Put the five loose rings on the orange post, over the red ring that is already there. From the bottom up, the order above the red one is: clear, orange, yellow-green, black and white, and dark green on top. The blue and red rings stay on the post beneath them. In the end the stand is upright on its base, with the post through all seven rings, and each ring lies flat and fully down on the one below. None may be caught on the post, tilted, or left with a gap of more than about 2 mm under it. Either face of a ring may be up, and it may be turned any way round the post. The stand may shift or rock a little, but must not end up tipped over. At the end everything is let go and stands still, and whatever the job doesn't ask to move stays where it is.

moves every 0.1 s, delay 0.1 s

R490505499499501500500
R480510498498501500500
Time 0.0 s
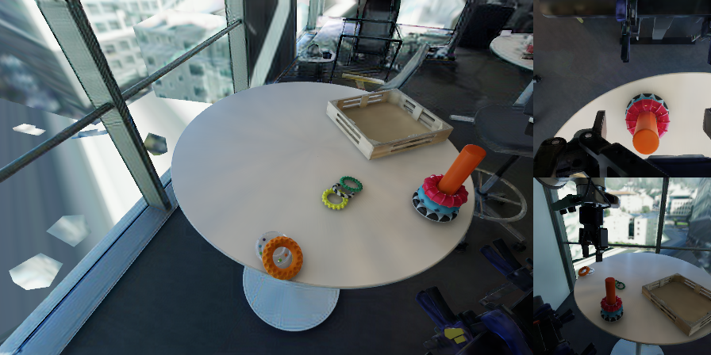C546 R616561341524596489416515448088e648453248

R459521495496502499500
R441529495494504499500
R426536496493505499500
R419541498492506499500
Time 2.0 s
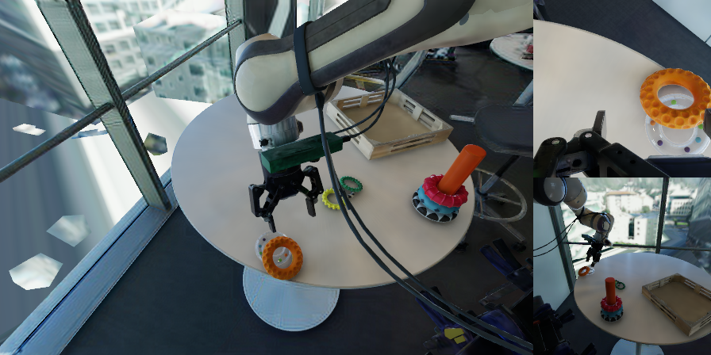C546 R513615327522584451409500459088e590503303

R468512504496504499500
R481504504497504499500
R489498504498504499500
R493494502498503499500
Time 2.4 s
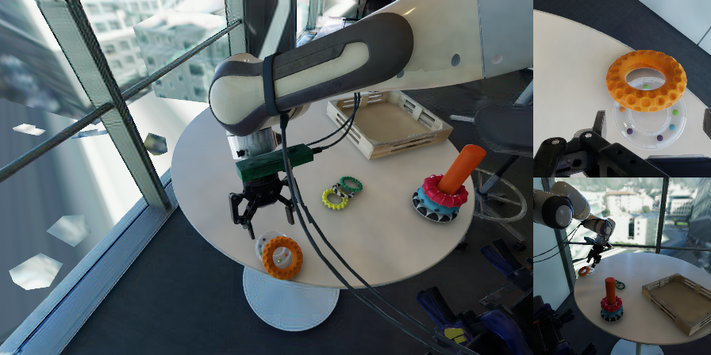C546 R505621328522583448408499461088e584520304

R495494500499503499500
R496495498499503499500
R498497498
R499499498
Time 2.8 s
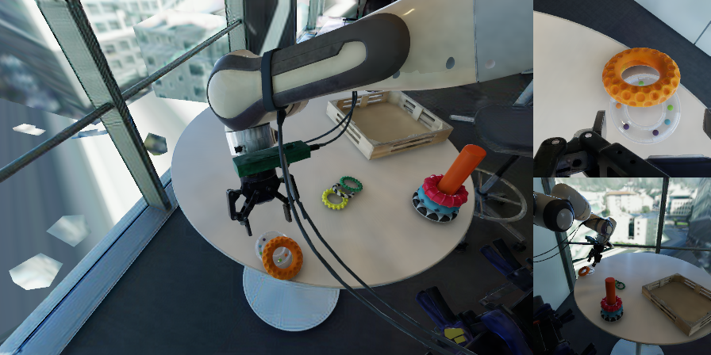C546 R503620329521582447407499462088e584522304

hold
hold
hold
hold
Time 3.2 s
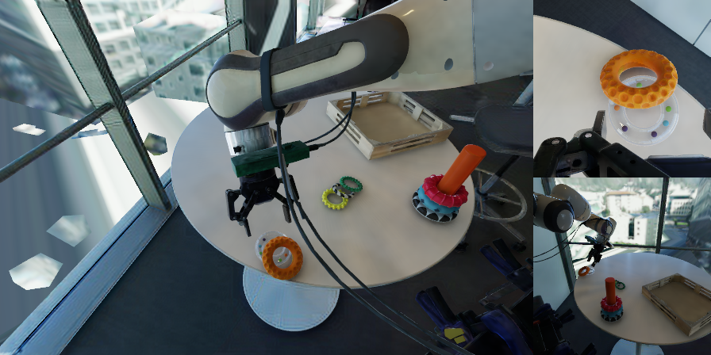C546 R503620328521582446407500463088e583522304

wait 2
R501507500
R502515499
R502524499
R502530499
R501530499
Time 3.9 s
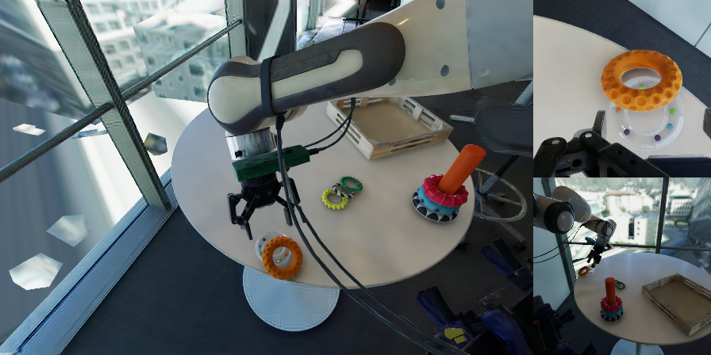C546 R504623327522581446407500464088e583524304

R500528499
R500521498
R501516497
R502512495
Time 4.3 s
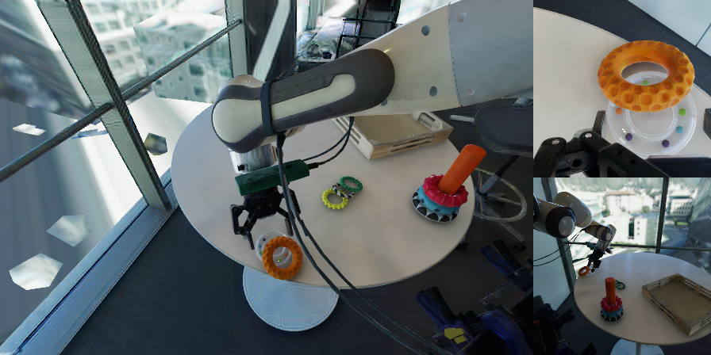C546 R505630326521581445407501464088e583527304

R504510493
R504507495
R504503496
R503500499
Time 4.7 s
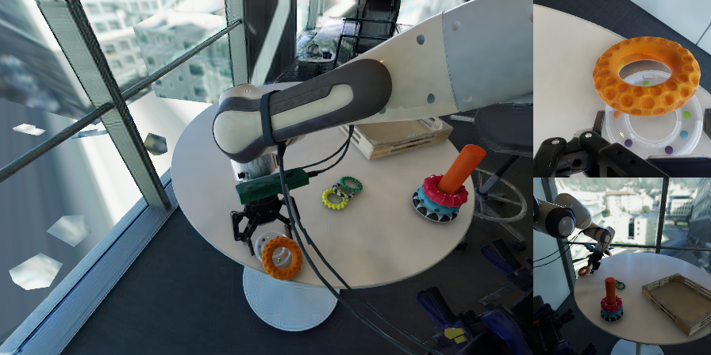C546 R505633324521581445407501465088e583527304

R503498500
R503498500
R503498500
R505498498
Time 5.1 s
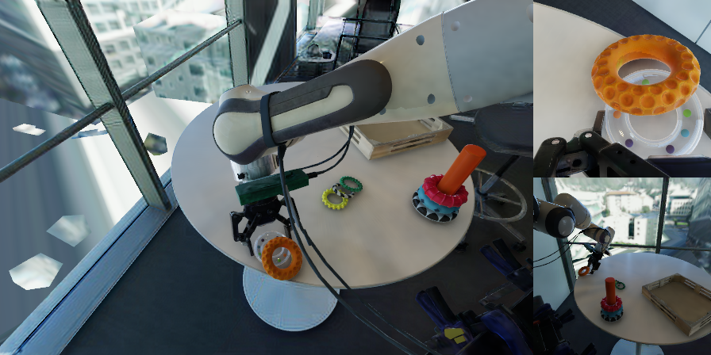C546 R504634324520582446406500465088e583527304

R508500497
R509503496
R509505497
R506505498
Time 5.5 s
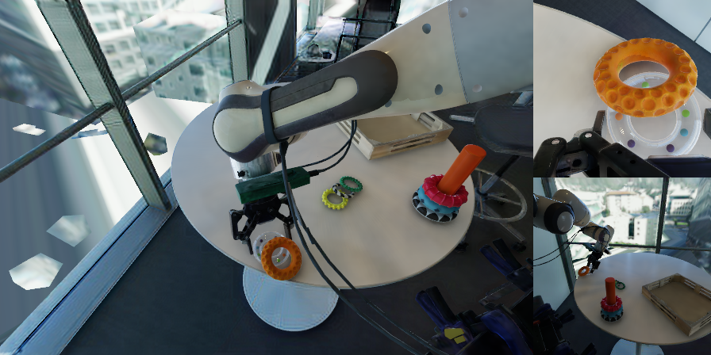C546 R504632324520582447407499464088e583524304

R503503499
hold
hold
R498499501
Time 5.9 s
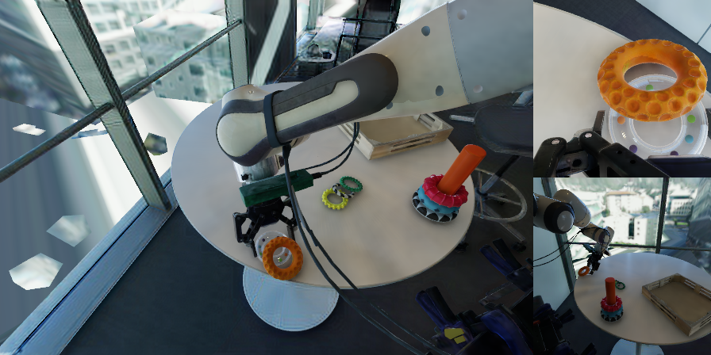C546 R506633324521582447407500463088e583523304

R498499501
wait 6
R499500500500501500460
R499500500500501500460
R499500500500500500460
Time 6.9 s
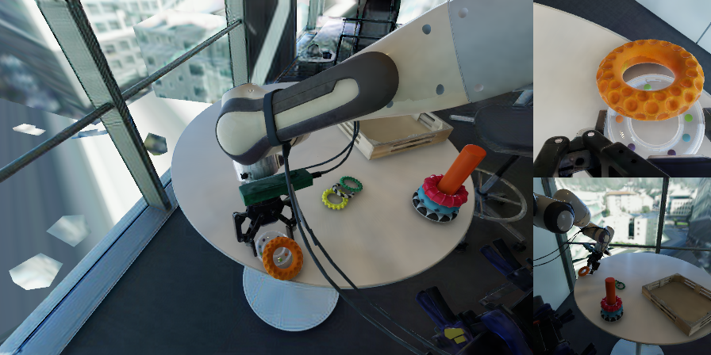C546 R506633324520582446407499463084e583523304

R500501500500500499460
R500501500500500499460
R500501500500500499460
hold
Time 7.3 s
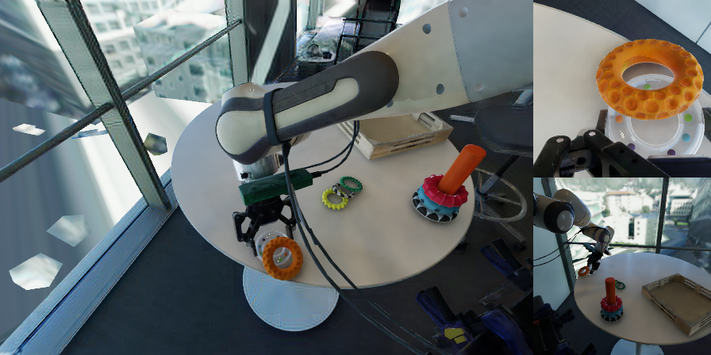C546 R505633324520582447407499464083e583523304

hold
R499500507
R498498515
R498493517502500501490
R497489516504500502490
R498487513511500506490
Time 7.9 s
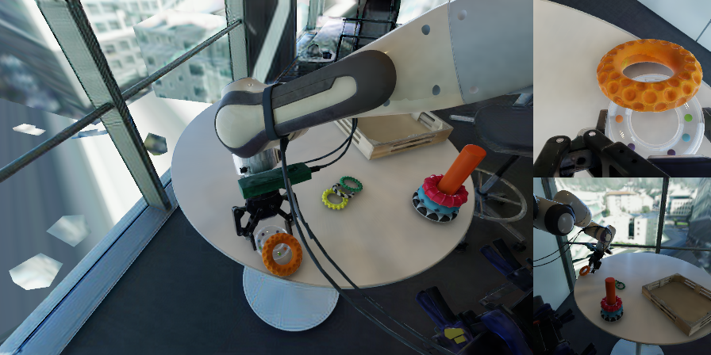C546 R505631327520582447407500464083e583524304

R499488509512500507490
R504485508519499510490
R510482512519498509490
R515480517517497507490
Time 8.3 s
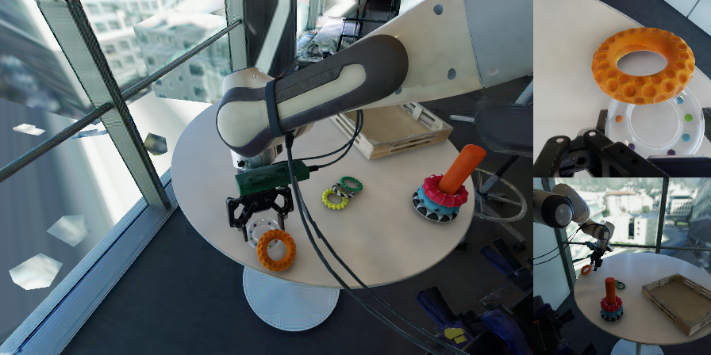C546 R499630332511590457406495466083e584517303

R518479521514497505490
R516482526512497504490
R514476526509497503490
R512470524506497502490
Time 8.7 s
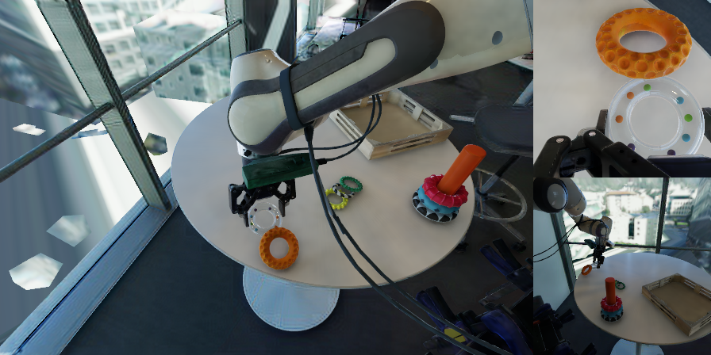C546 R500625339505595469406494465083e587506302

R525462519503498501490
R540457514500499499490
R562454508497500497490
R577453503495502497490
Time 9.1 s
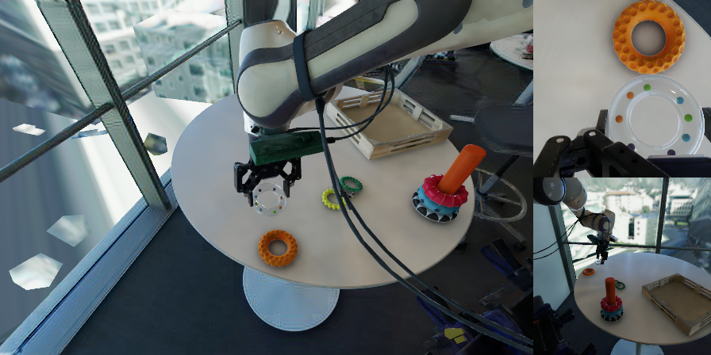C546 R504615347504596472406494466083e591500302

R586453498494502497490
R589453493493503497490
R590453490493503497490
R589454488493503497490
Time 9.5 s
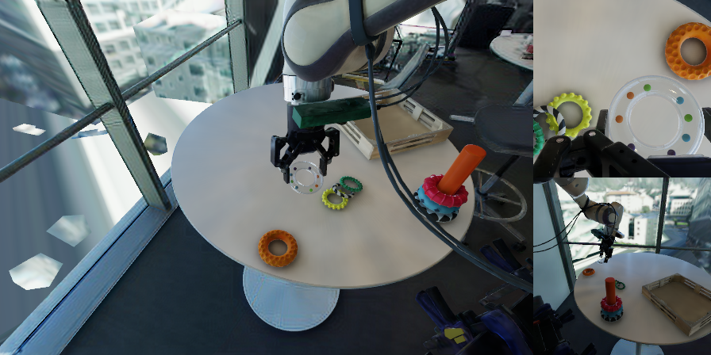C546 R525603352506594466404496471083e602487302

R588456488493503498490
R587458488493504498490
R587462489493504498490
R586464489493505498490
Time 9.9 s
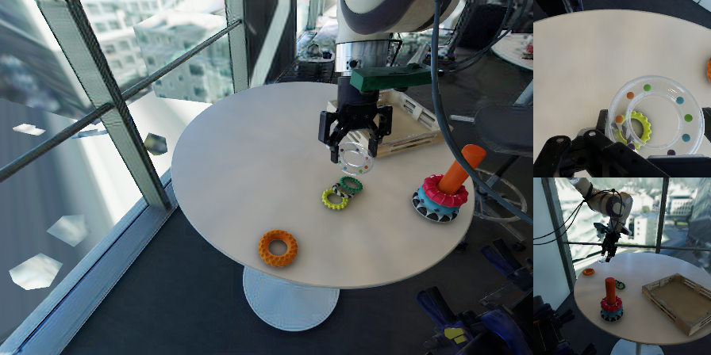C546 R550591354507591459403497477083e614475298

R586469490493504498490
R585473490493504499490
R585481491493504499490
R586488491493505499490
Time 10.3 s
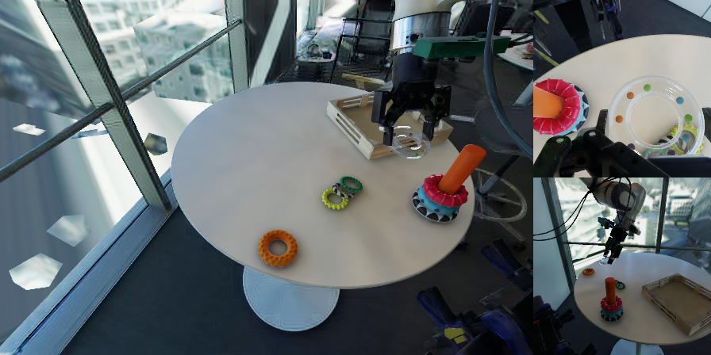C546 R575582355507588452401499483083e624468295

R581494492493505499490
R577498492493504499490
R561500492494502499490
R547500492496500499490
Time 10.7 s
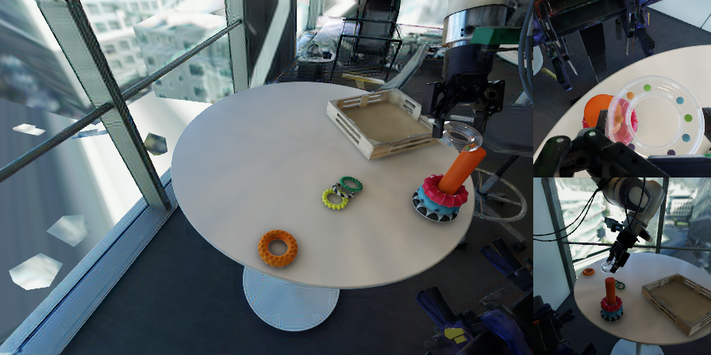C546 R599580357504583445400499491083e631465294

R528500491498498498490
R515499491499497498490
R508499490500497498490
R507499491500497498490
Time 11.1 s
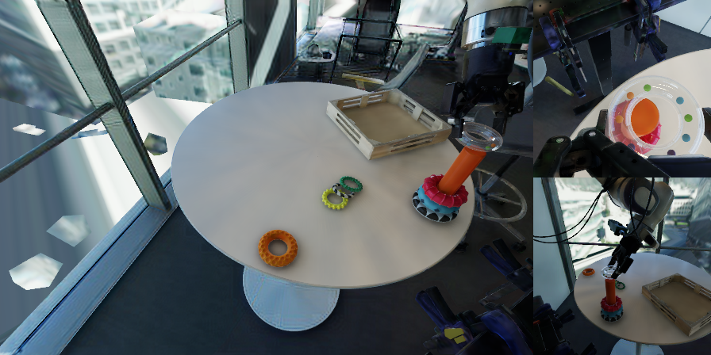C546 R607580357502582442400498494083e633465295

R507499491500497499490
R507499491500497499490
R506499492500497499490
R504498494
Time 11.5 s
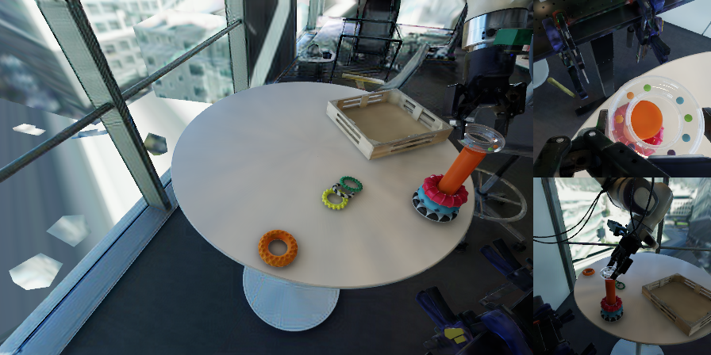C546 R608580355504581442400499492083e633465294

R502498497
R501499500
R501500501
R501501502
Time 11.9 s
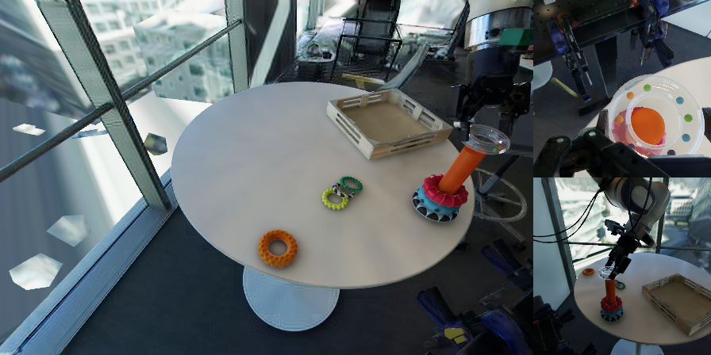C546 R608579354505581442400500491083e633464293

R500502502
R499502502
R499502502
R499502502
R499502502
R499502502
R499502502
R500506502
R501511503
R501514503
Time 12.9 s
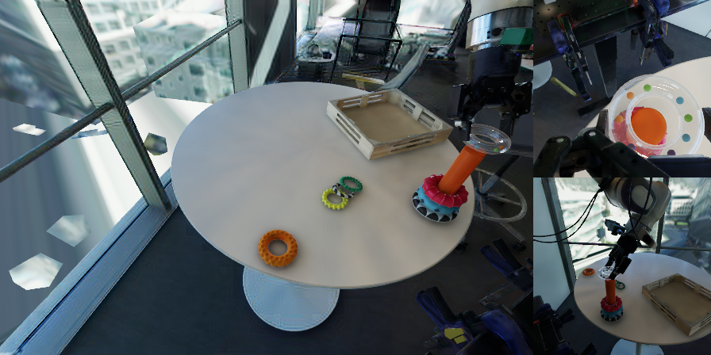C546 R609580354505582442400500491083e634464293

R502517502
R502517502
R501516502
R501515502
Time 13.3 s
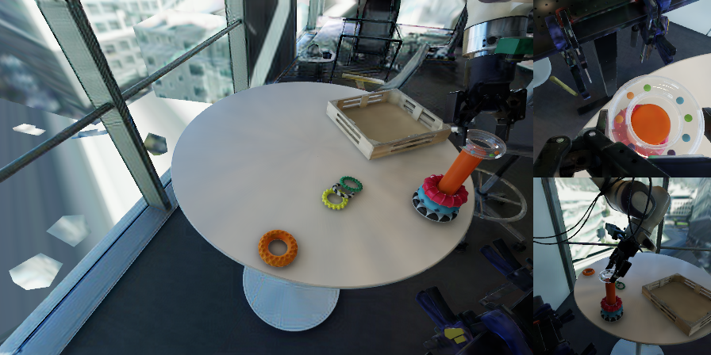C546 R609583354505582443400500491083e633465294

R501514502
R501515502
R501517501
R500524501
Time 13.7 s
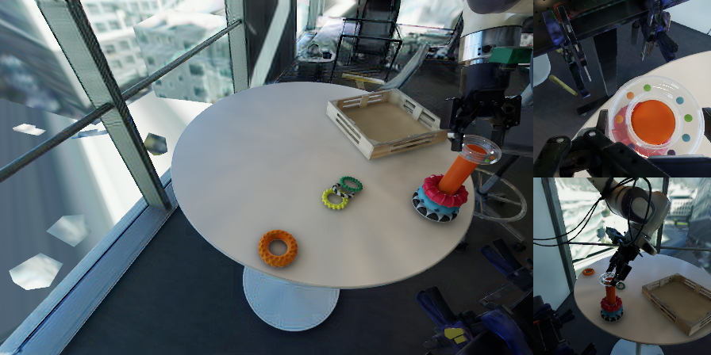C546 R609587354505582443400500491083e633466296

R500531501
R500537501
R500540501
R499540501
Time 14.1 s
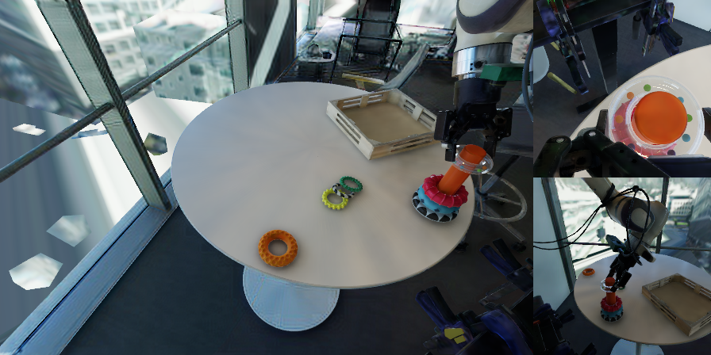C546 R609595354505582443400500491083e632468299

R499540501
R498536501
R498532501
R498526501
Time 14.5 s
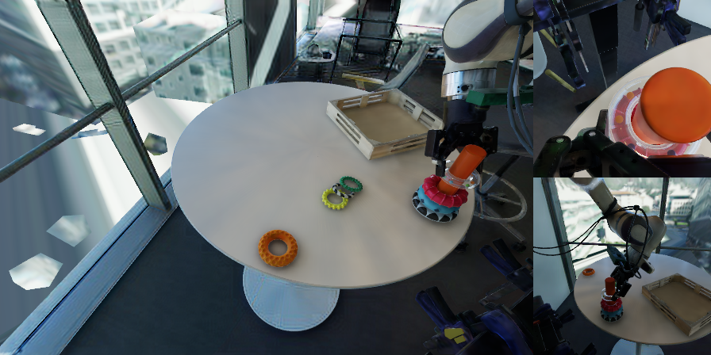C546 R609606354506582443400500490083e630473304

R498521502
R498513502
R498508502
R498504503
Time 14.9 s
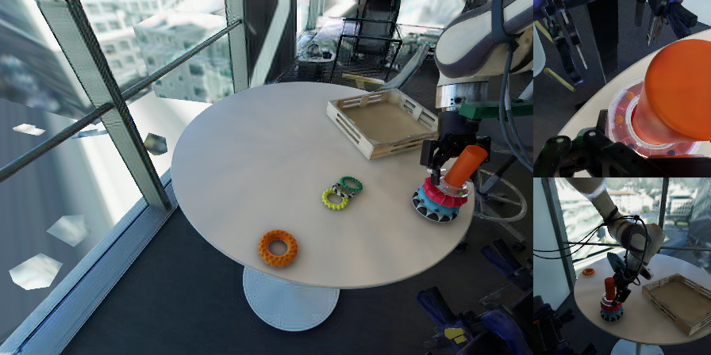C546 R610611354506582443400500490083e630475306

R498502503
R498502503
R498502503
R498502503
R498502502
R498502502
R498501501
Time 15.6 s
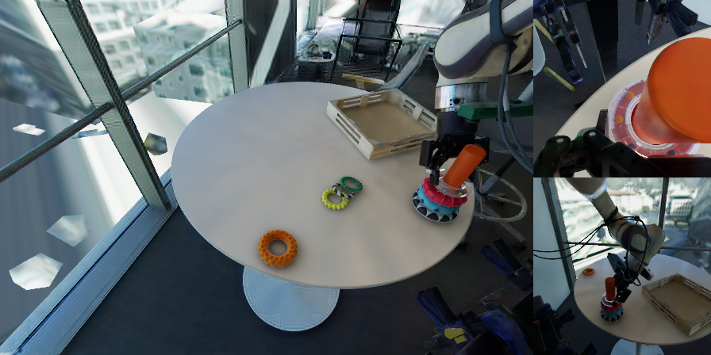C546 R609612354506582443400500490083e629475307

hold
hold
hold
hold
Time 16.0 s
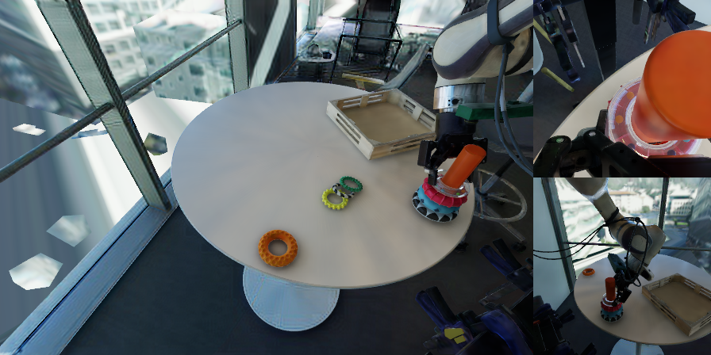C546 R609612355505582443400500491083e629476307

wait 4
R500499499500500500514
R500499499500500500505
R500498499500500500505
R500498499
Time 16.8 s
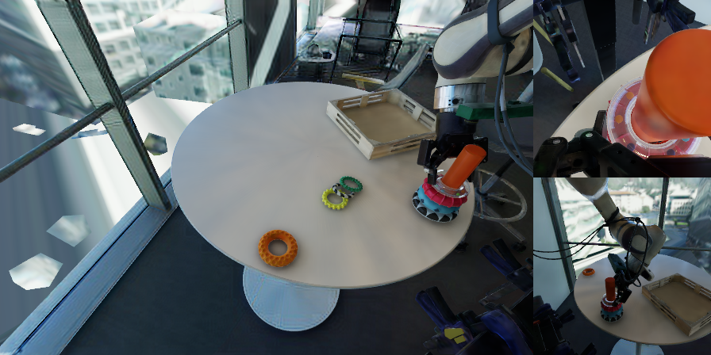C546 R609612355505582443400499491087e629476307

R500496506
R499493513
R498489524
R497487533
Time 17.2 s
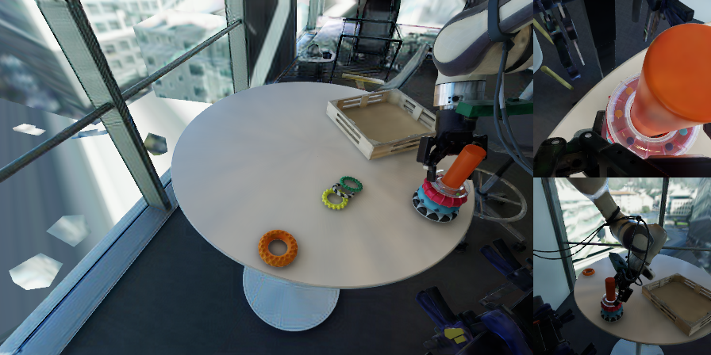C546 R609611357504582443400499491088e629476308

R487489537
R477493538500499499500
R457504519502499499500
R439512499504500499500
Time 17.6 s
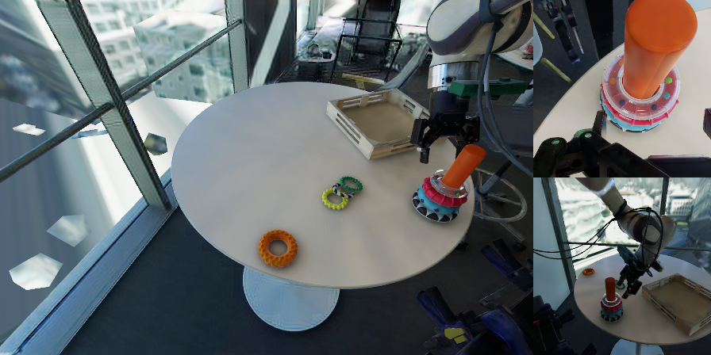C546 R605606367504583445400498491088e628479310

R425518480505501498500
R420521473508501498500
R421522470509502498500
R424521468509502498500
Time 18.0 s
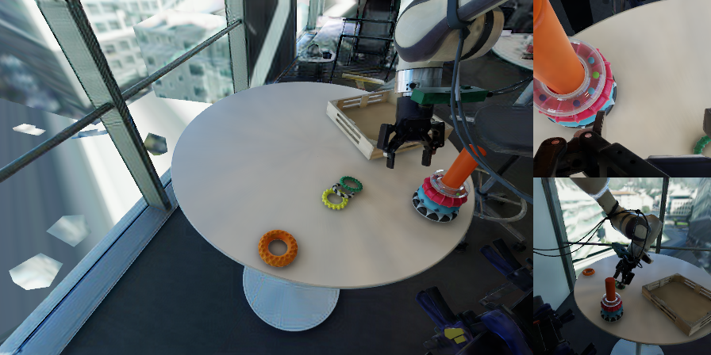C546 R583609363504586449401498488088e621481309

R427520468509503499500
R428520468509503499500
R428520468509504499500
R427521469509504499500
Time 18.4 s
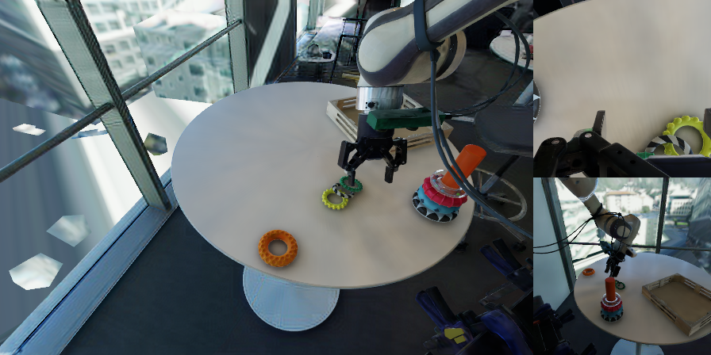C546 R559614354504590456401498488088e613481305

R426521469509503500500
R425521470509503500500
R424521472508503500500
R423522474508503500500
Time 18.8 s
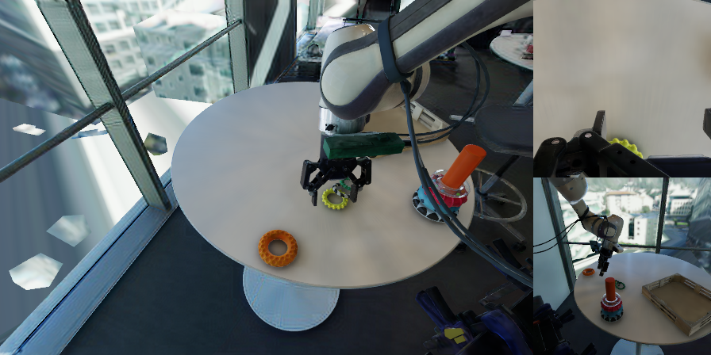C546 R537618343503593463401499488088e604484301

R426522477508503500500
R430522480509503499500
R446519486508502499500
R459516492507502499500
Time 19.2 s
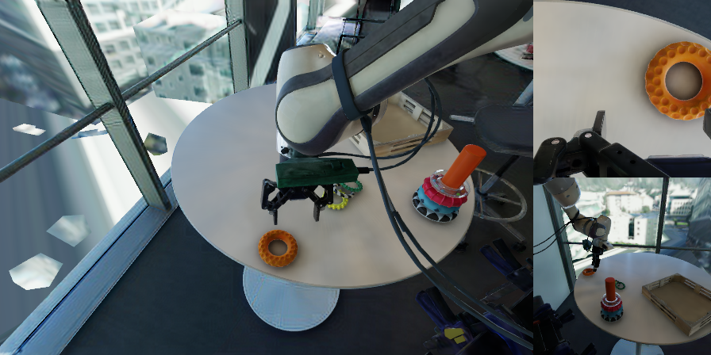C546 R515622334502595469401498489088e595489298

R476513500505502499500
R488510506504502498500
R496508508503502498500
R499506507503502498500
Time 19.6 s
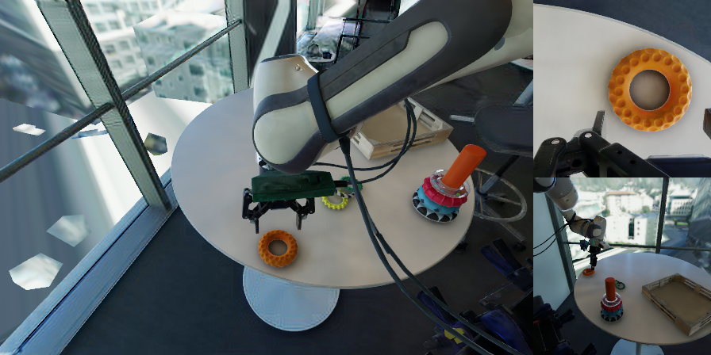C546 R507624331501596472401498489088e590493296

R500506505503502498500
R500505503502502498500
R499505502
R498504501
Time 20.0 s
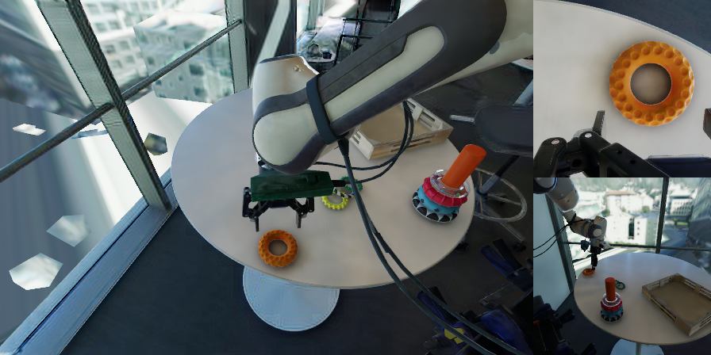C546 R507625333502596473400499490088e590494297

R498502500
R498501499
R498499498
R499499499
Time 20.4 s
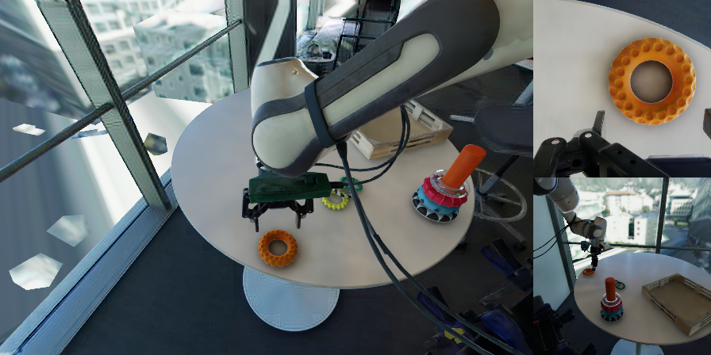C546 R507626333503596474400500491088e590495297

hold
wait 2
R500508498
R500517497
R500521494
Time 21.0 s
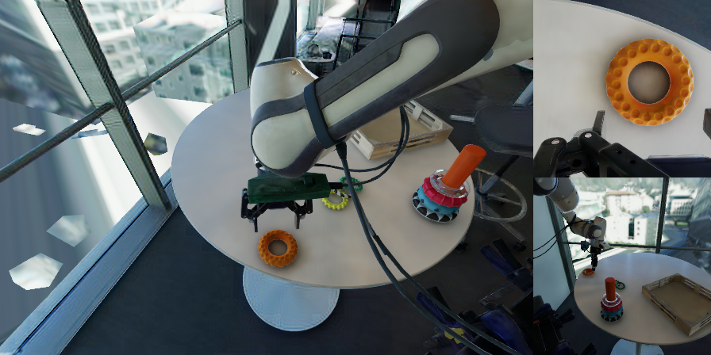C546 R507626333502596474400500491088e589495297

R501522493
R501518491
R501513491
R501507493
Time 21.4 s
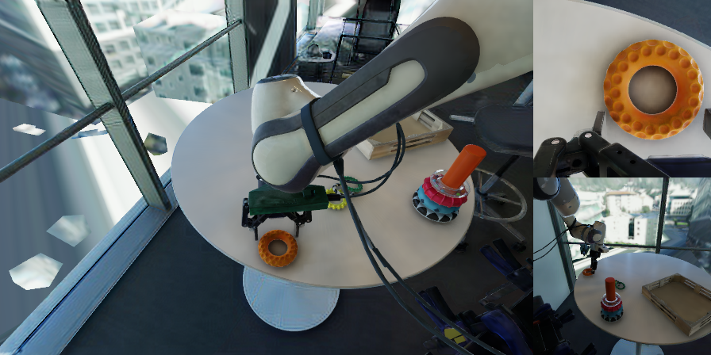C546 R507633331502596473400500491088e588498298

R502503495
R502501497
R503500497
R503500497
R503500497
R503500497
R503500498
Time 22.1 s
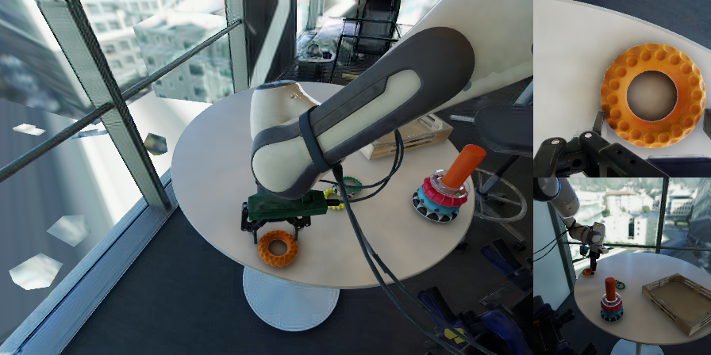C546 R506634330502596473400499491088e588499298

R502499499
R502498500
R501497500
R501497500
R501497500
R502497500501500500460
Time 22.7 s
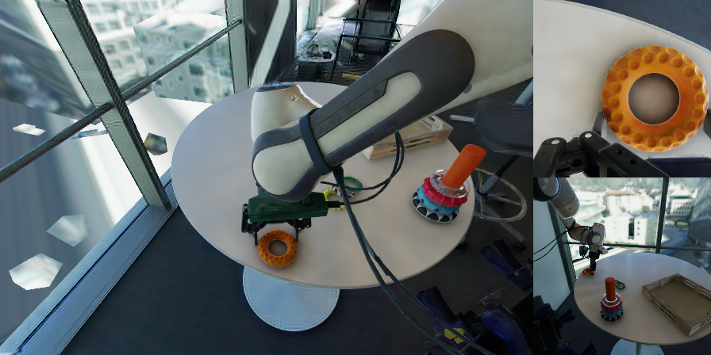C546 R507634329502596473400500491088e588499297

R502497500501500500460
R502498500500500500460
R501500500500500500460
R501501501500500500460
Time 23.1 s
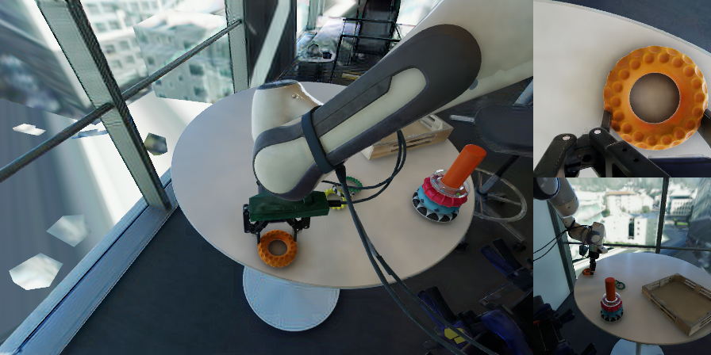C546 R507633329502596474400500491077e588498297

R500501501500500500460
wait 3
R499487501
R499474501
R512459504500501500490
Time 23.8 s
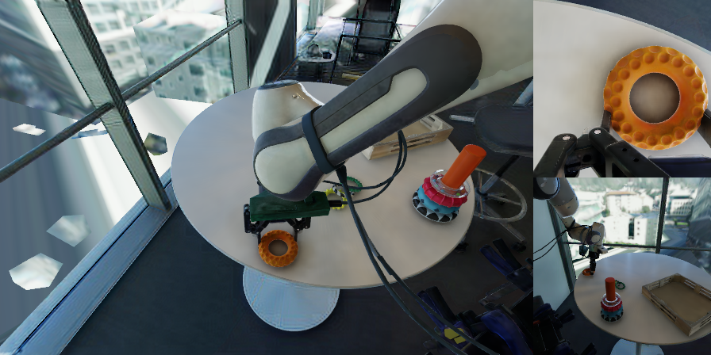C546 R507633330502597474400499491077e588497297

R527449505499502499490
R551444508497504498490
R567442511496506499490
R578442512495508499490
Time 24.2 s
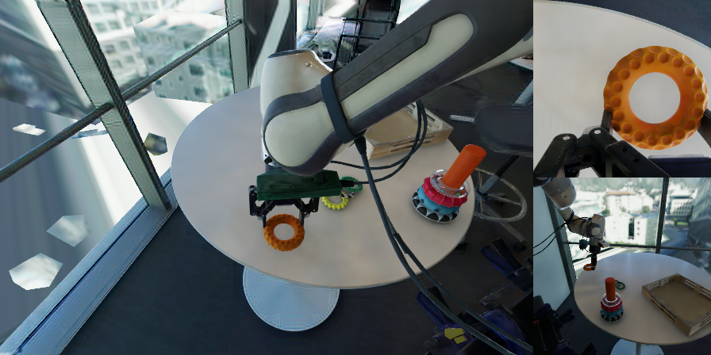C546 R512620334501597477400499494077e594488295

R582443511494507500490
R582444508494506501490
R579444507495506501490
R578446506495506501490
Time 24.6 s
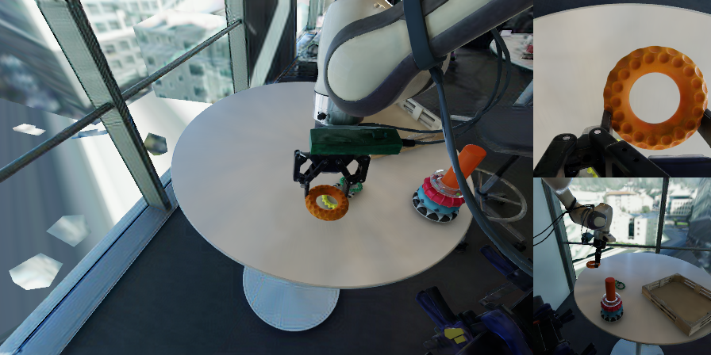C546 R535605342500597475400501504077e608473291

R576447506495506502490
R576450507495506502490
R576453509495507503490
R577459511495506503490
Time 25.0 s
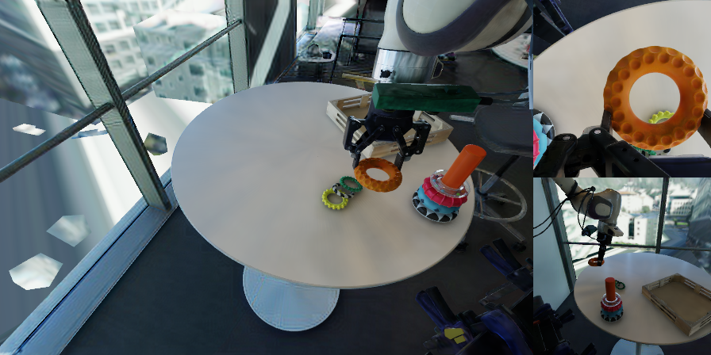C546 R559591347498596473401502513077e622463284

R577464512495506503490
R578476514496506504490
R578485515496507504490
R575495515496507503490
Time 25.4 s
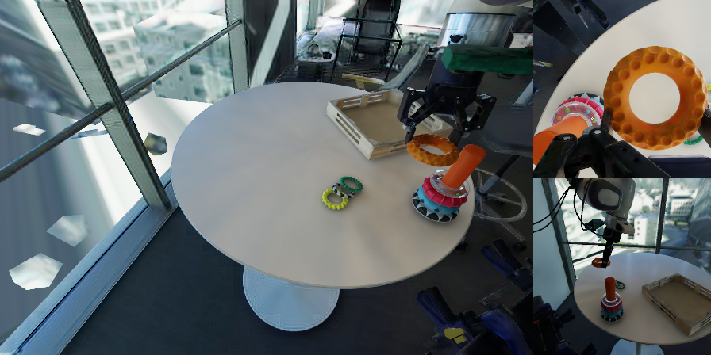C546 R584582354495595471403501523077e632458279

R571501515496507503490
R554503512496505503490
R540502509497503503490
R519500505497500502490
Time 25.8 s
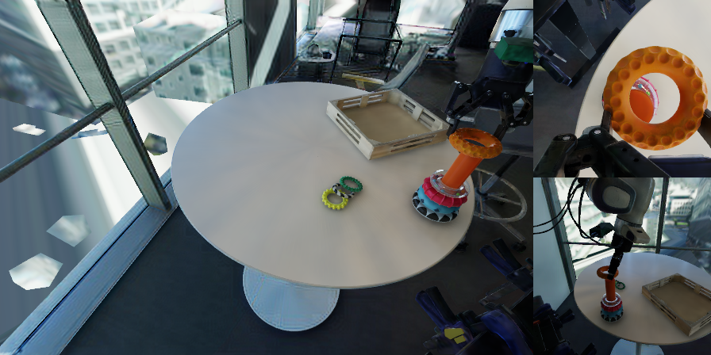C546 R607582359490595470406501533077e637457278

R505498502498498502490
R497498501498497502490
R496498501498497502490
R496498501498497502490
